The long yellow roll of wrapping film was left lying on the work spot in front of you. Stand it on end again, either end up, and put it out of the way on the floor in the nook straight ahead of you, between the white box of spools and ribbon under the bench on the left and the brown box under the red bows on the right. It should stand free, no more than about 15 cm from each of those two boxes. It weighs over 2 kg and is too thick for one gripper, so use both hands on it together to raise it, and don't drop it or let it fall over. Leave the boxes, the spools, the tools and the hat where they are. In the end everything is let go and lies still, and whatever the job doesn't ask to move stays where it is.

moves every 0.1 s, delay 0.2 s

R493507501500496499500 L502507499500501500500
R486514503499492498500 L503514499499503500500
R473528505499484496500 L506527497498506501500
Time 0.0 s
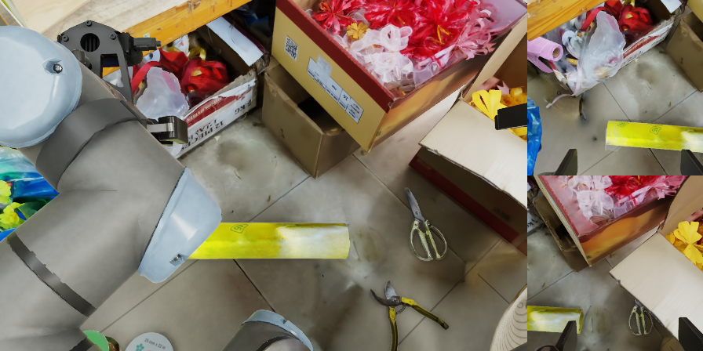C561 R599622338496587548600499509087 L459625327497589546600499509087

R463539508498477494500 L508538496498508501500
R450555511497468492500 L511553494497511501500
R441566514497461490500 L513565493496514502500
R436575516496456489500 L515573491496515502500
R433580518496454489500 L516578491496516502500
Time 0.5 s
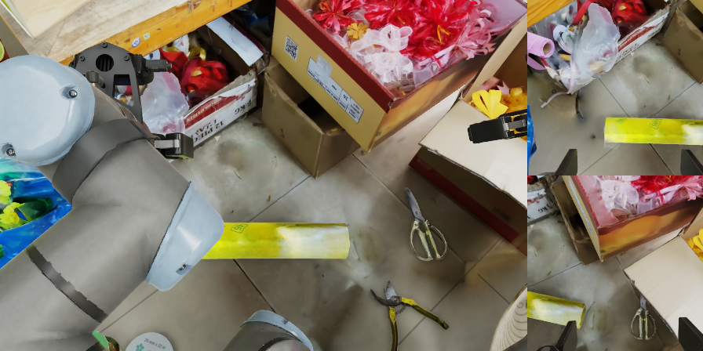C561 R589633340491589545595494531087 L461636326500590544600500501087

R435583519496452488500 L515581489496517502500
R436584519496452488500 L515582489495517502500
R440584520496451488500 L514582488495517502500
R443585521496451488500 L514582488495517502500
R447585522496451488500 L513582487495517502500
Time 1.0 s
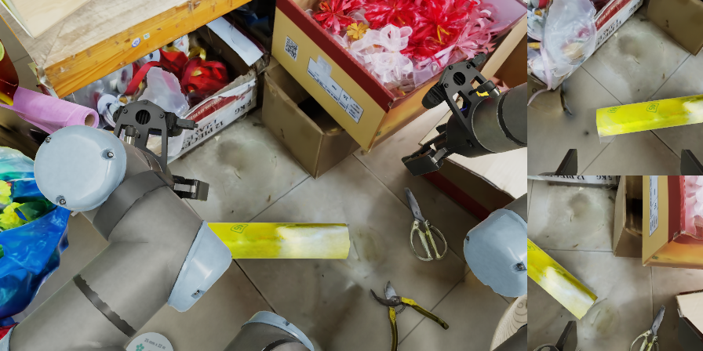C561 R570657346482592535568486572087 L466659323505592539599501484087

R450585524496451488500 L512583487495517502500
R454585525495451488500 L511583486495518502500
R457585526495451488500 L511583486495518501500
R460585527495451488500 L510583486495518501500
R463584529496451488500 L510583485495517501500
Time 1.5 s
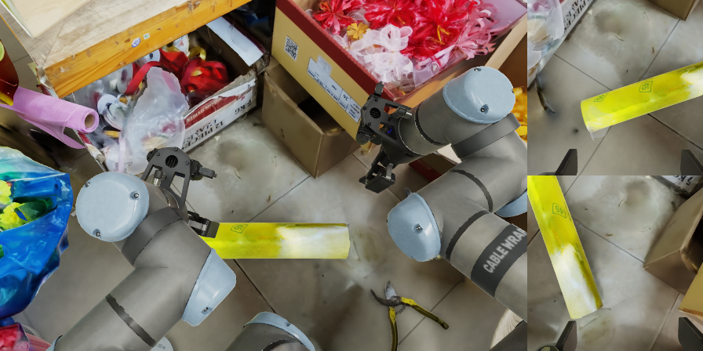C561 R554683353480596520522484596087 L469684320510594533594502467087

R466584530496451488500 L509583485495517502500
R469584531496451489500 L509582484496517502500
R473584532496451489500 L508582483496517502500
R476584533496451489500 L508582483496517502500
R481579532496454489500 L506576483496516502500
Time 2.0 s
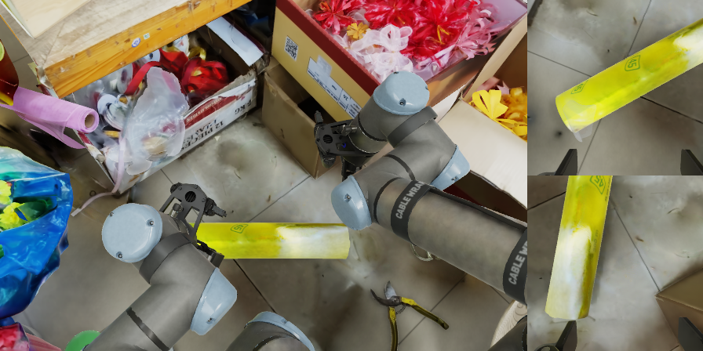C561 R544708362486599507470489595087 L472709316513596526587501450087

R485573531496458490500 L505570484496515501500
R489560526497465491500 L504558486496512501500
R492549522497471493500 L503547489497510501500
R495533514498480495500 L503532492498507501500
R497521509499488497500 L502520495499504501500
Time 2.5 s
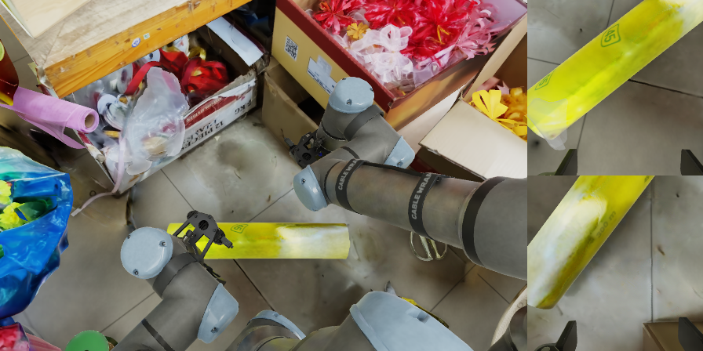C561 R539729371495600499432497573087 L473730311516597520578500437087

R498512505499493498500 L502510497
R499506503500497499500 L501505498
R499503502 L501502499
hold
hold
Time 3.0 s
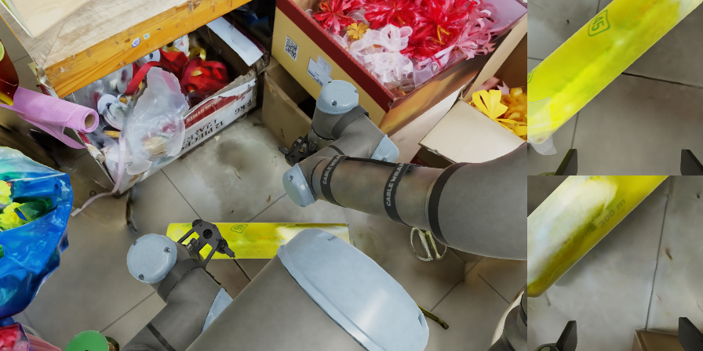C561 R539734373498600497424500565087 L474735310515597519576500435087

hold
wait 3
R500510499 L499510500
R500520498 L499520501
R500540497 L499540502
R500558495 L499557502
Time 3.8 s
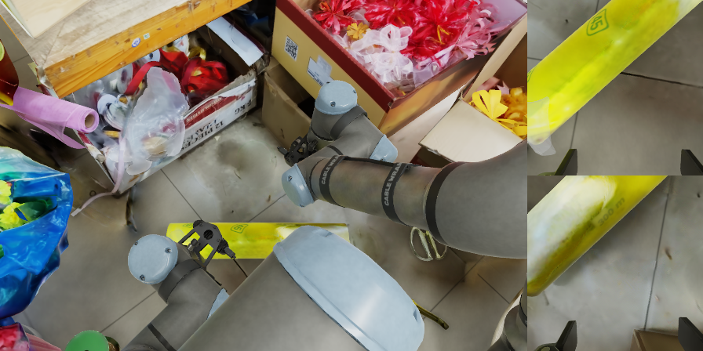C561 R538735373498600498424500565087 L474736310515597518576500435087

R500571494 L499570503
R500579493 L500578503
R501575491 L501574504500501499500
R501568489 L501567506
R501552486 L501552509
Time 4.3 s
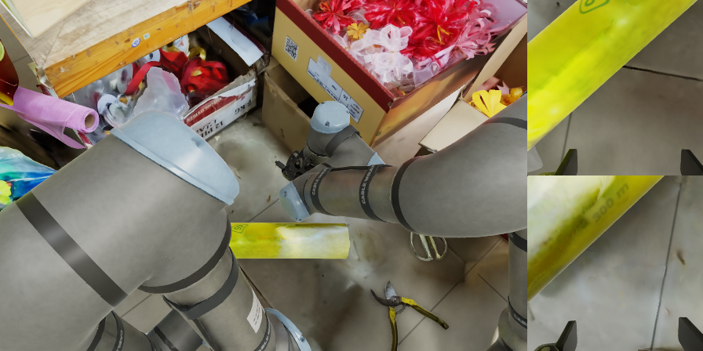C561 R538754372498600498424500565087 L473754311516597518576500435087

R501538484 L501538513
R502524481 L501524517
R502514479 L500514520
R504508477499503501500 L498507521501502499500
R505504477498505501500 L496504521501504498500
